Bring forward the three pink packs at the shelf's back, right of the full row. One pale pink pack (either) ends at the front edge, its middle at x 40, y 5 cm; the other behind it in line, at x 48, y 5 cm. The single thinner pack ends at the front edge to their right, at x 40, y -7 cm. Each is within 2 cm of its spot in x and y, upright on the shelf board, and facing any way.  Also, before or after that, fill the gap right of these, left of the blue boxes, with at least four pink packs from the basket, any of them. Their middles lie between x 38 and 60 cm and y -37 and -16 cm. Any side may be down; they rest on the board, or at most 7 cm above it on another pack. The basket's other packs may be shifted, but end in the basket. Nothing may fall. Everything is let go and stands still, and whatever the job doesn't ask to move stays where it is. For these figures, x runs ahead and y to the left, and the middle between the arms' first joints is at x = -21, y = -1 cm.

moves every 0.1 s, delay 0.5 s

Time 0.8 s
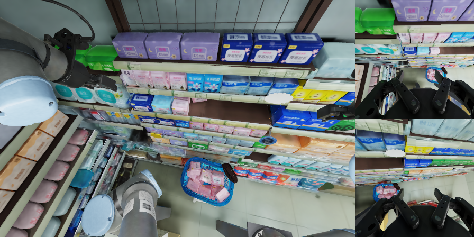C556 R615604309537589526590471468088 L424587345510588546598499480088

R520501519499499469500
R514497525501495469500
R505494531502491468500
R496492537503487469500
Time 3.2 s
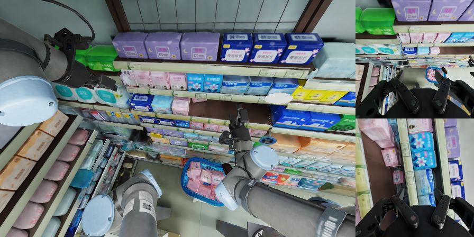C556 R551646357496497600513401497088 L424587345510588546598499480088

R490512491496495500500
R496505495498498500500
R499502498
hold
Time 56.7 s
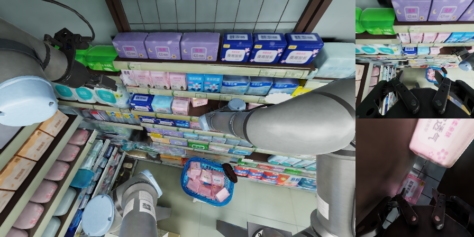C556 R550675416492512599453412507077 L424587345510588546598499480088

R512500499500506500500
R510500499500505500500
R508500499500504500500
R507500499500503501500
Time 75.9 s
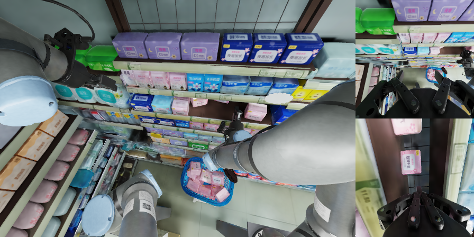C556 R569674380523500597506400499000 L424587345510588546598499480088

R498500490501499504500
R498500491501499503500
R498499493501499503500
R498499493501500503500
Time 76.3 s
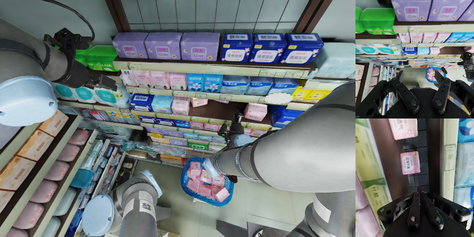C556 R569674376522501598511401498000 L424587345510588546598499480088

R499499494
R499500494501500502500
R499500495
R499500495501499502500
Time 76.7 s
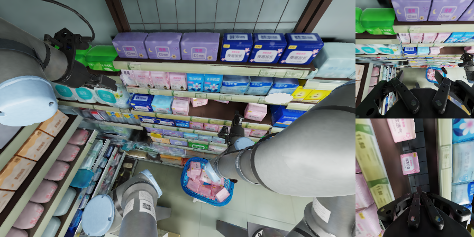C556 R568674373521501598515401497000 L424587345510588546598499480088

R499500496
R499499496500500502500
R499499497
R499500497500500502500
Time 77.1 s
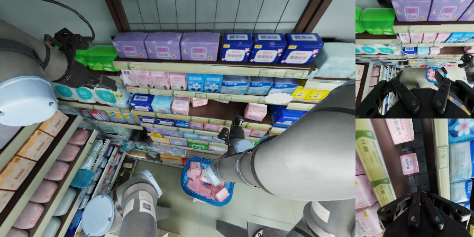C556 R567674371521500598518402496000 L424587345510588546598499480088

R500500497
R499500497
R499500497
R499500497501500501500
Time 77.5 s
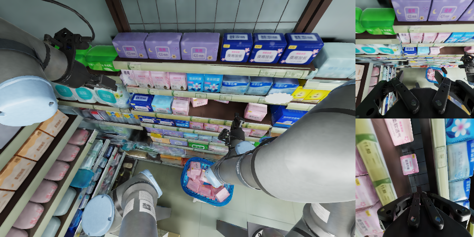C556 R567674369520500598520402496000 L424587345510588546598499480088

R499500497
R500500497500500502500
R500501497
R500500497
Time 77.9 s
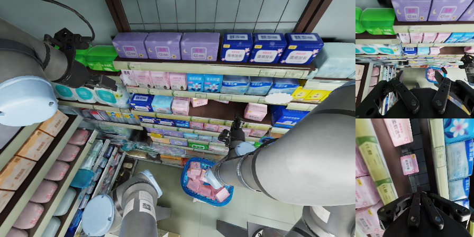C556 R567674368520500598521402496000 L424587345510588546598499480088

R499500497501500501500
R499499498
hold
hold
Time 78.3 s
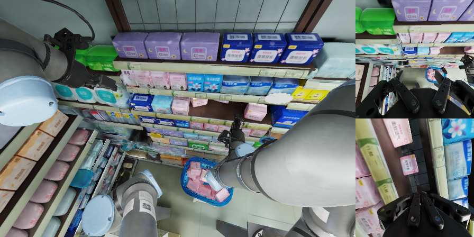C556 R567674367520500598522403496000 L424587345510588546598499480088

hold
hold
R501501500
R502501499500500503500
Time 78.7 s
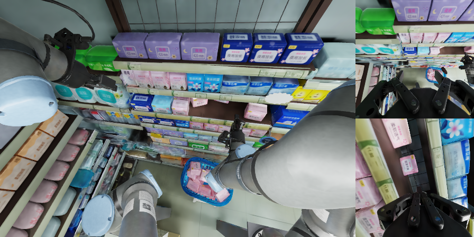C556 R566674367520500598524403495000 L424587345510588546598499480088

R504501499501500506500
R505500498502500509500
R506499498503501511500
R508500497503501514500
R510500497503502517500
R511500496504502519500
R511499496505502521500
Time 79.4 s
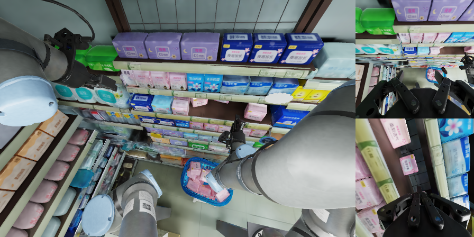C556 R567674366520500598528404494000 L424587345510588546598499480088

R513499495506502523500
R514500495506502525500
R514500495506502526500
R515499494507502527500
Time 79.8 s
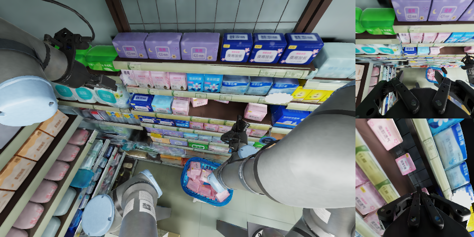C556 R570674365521500598542410491000 L424587345510588546598499480088

R515499494507502527500
R515499493508502528500
R515499494508502529500
R516499493508503529500
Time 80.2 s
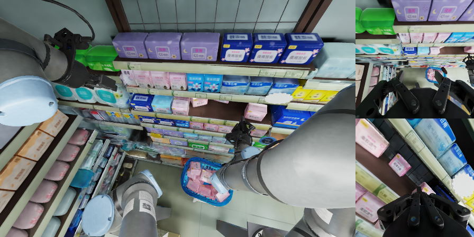C556 R575674363524500597569429483000 L424587345510588546598499480088

R516499493508503529500
R515500492509503529500
R515499493509502529500
R515499493509502528500
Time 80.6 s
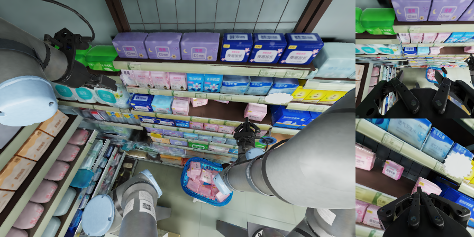C556 R580674361527500596588459476000 L424587345510588546598499480088

R514499493509502527500
R513500493509502526500
R513499493509502524500
R513500493508502523500
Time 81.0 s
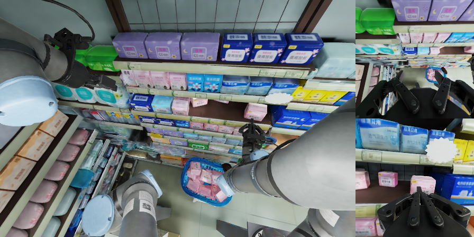C556 R586674358530500595595497470000 L424587345510588546598499480088

R511499494508502521500
R510499494507502520500
R509499495506502518500
R508499495506502516500
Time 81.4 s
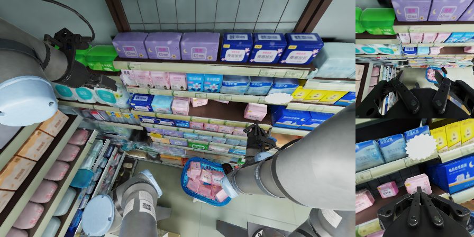C556 R591674355532500595589533469000 L424587345510588546598499480088

R507499496505501513500
R506499496504501510500
R504500498503500507500
R502499499502500504500
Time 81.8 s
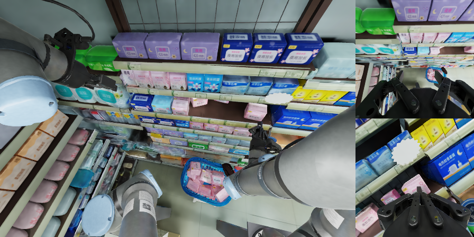C556 R595674353535500594576558472000 L424587345510588546598499480088

hold
hold
hold
hold
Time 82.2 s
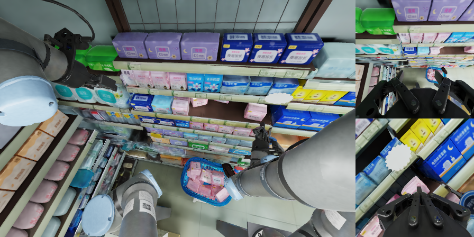C556 R597674352536500593566571474000 L424587345510588546598499480088

hold
R501500503500500501540
R502500506500500501540
R503500508500500500540
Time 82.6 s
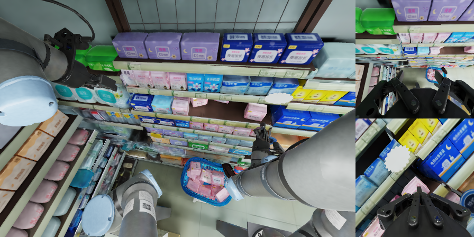C556 R598674351536500593564573475000 L424587345510588546598499480088

R502500507500500500540
R502501506500500500540
R502500506500500500540
R502500505500500500540
R502500505500500500529
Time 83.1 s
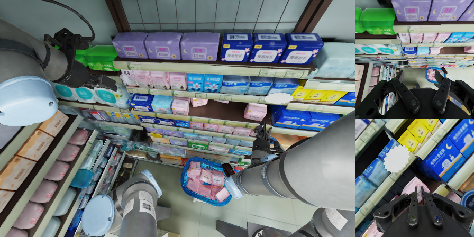C556 R598674353536500593563573475018 L424587345510588546598499480088

R501501504500500500517
R501501504500500500505
R501501503
R501500503
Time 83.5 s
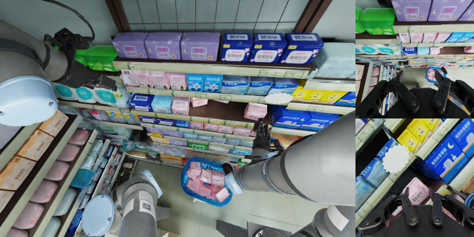C556 R599674355536500593563573475064 L424587345510588546598499480088

R501501503
R500501503
R501501503
R501500503
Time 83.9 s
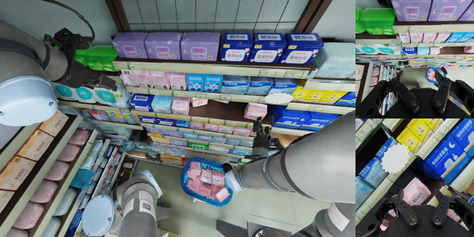C556 R599674356536500593563573476087 L424587345510588546598499480088

R501500503
R500501503
R501501503
R501501503
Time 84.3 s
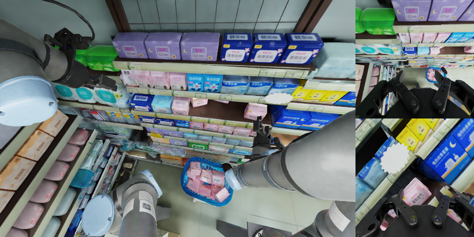C556 R600674357536500593563573476087 L424587345510588546598499480088

R501500503
R500500503
hold
hold
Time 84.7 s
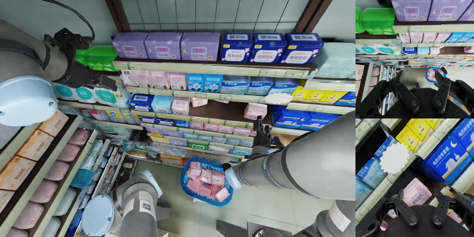C556 R600674358536500593563573475087 L424587345510588546598499480088

hold
hold
R503500505500502500500
R505500510500504500500
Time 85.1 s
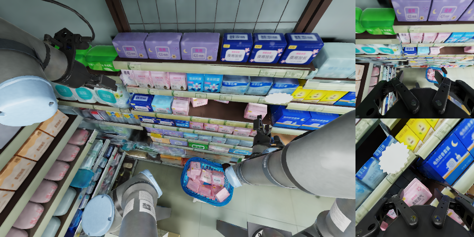C556 R601674359536500593563573475087 L424587345510588546598499480088

R507500513500506500500
R507500512500505500500
R506499510500504500500
R506499509500503500500
R504500507500503500500
R505500507500503500500
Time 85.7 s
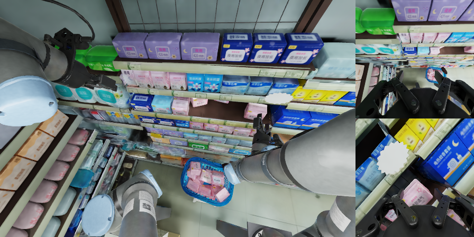C556 R602674361539500592563573474087 L424587345510588546598499480088

R504500506
R504500507500502500500
R503500506500502500500
R503500506500503500500
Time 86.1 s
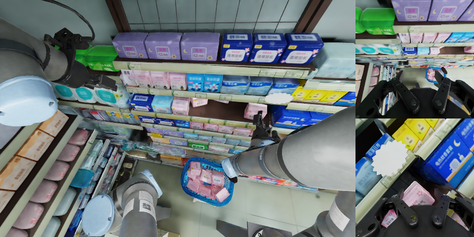C556 R604673365543500590561573471087 L424587345510588546598499480088

R503500504
R503500504499502500500
R502500503
R502499504500502500500
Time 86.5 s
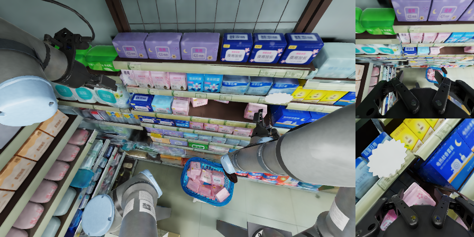C556 R605673367546500589560574469087 L424587345510588546598499480088

R502499503
R502499503
R501500502
R501500503500501499500
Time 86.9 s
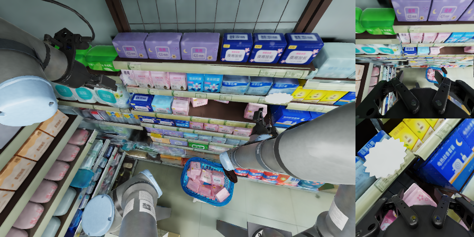C556 R606673369548501588560573467087 L424587345510588546598499480088

R501500503
R502500503
R501500502500501500500
R502500502
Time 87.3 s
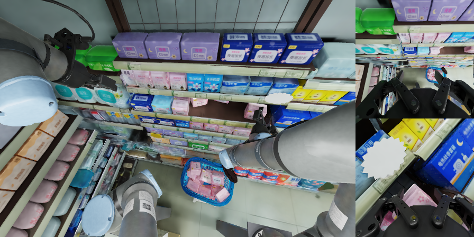C556 R607673370549500587559574466087 L424587345510588546598499480088

R501500502
R501500503500501500500
R501500503
R502500502
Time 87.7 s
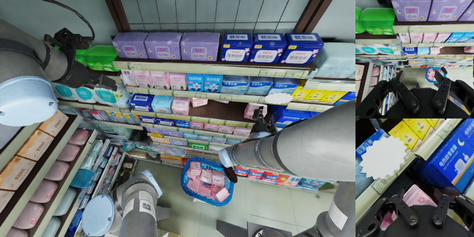C556 R607673371550500587559573466087 L424587345510588546598499480088

hold
hold
hold
hold
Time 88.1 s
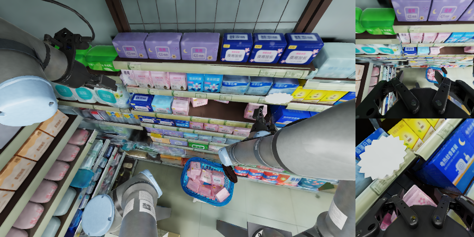C556 R607673372551500586559573465087 L424587345510588546598499480088

R500500500500501500484
R500500500500501500484
R500500500500501500485
hold
hold
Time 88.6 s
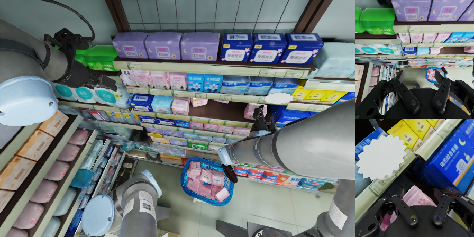C556 R608673372551500586559573465087 L424587345510588546598499480088

hold
hold
hold
hold
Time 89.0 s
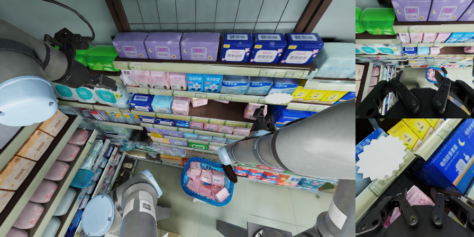C556 R608673372552500585558573465071 L424587345510588546598499480088

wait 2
R500502500
R500504500
R494503501500499500500
R488501502
R483501502500498500500
R483501502500498500500
R483501502500497500500
R484501502
R484501502
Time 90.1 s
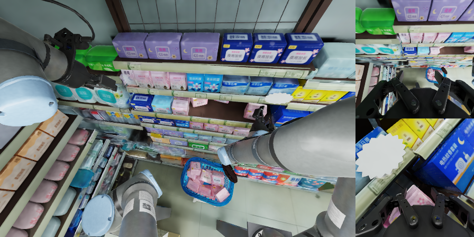C556 R607674373552500585558573465072 L424587345510588546598499480088

R488501502499499500500
R487501502
R487501502499498500500
R483500502500497500500
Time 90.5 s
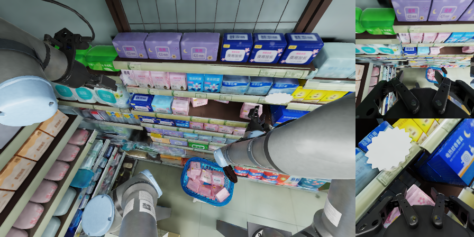C556 R601674374550500587559573467072 L424587345510588546598499480088

R484500502
R483500502
R484501502500498500500
R484501502
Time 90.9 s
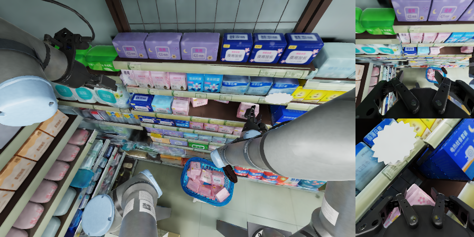C556 R596674375548500587559573467072 L424587345510588546598499480088

R487501502
R487501502499498499500
R487501502
R483501502500497500500
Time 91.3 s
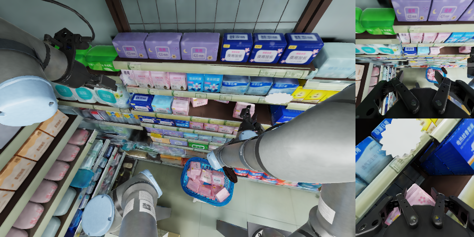C556 R590674375546500589560573469072 L424587345510588546598499480088

R483500502
R484500502500498500500
R484500503
R484501503499498499500
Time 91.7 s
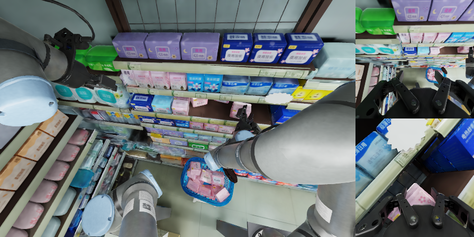C556 R585674376544500590561573470072 L424587345510588546598499480088

R487501502
R488501501500498500500
R486501502
R484501502500498500500
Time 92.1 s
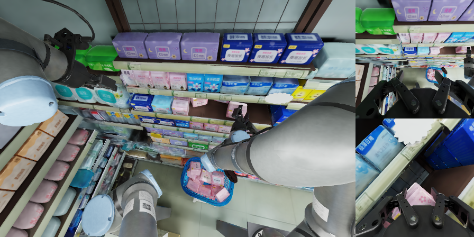C556 R579674377542500591562573472072 L424587345510588546598499480088

R483501503
R484501502500498500500
R483501503500498500500
R484501502500497500500
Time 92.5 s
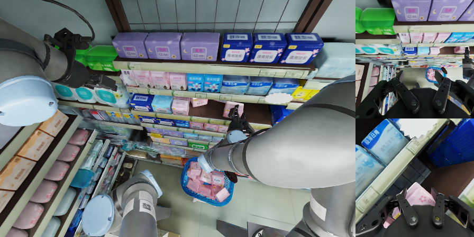C556 R574674378540500592562573473072 L424587345510588546598499480088

R487500502
R488501501
R486501502499498500500
R484501502
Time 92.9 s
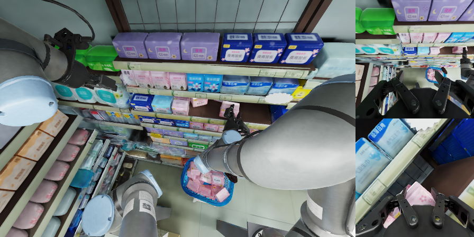C556 R568674379538500592563573474072 L424587345510588546598499480088

R483501502500498499500
R483500502500498499500
R484501503
R484501503499498500500
